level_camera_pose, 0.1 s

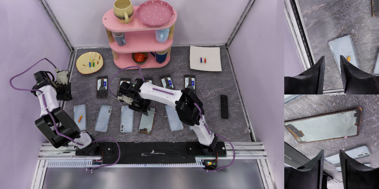R -15 908 358, 2 100 -1, 39 0 92, 28. L -460 862 436, 4 89 46, 99 2 -11, 28. Camera 989, -4 89 46, 100 4 0
R496727340502600499539500592028 L385716359504589546599502489028

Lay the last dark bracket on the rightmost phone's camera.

R493728332500600499528501596029 L389718351508587548598500483028
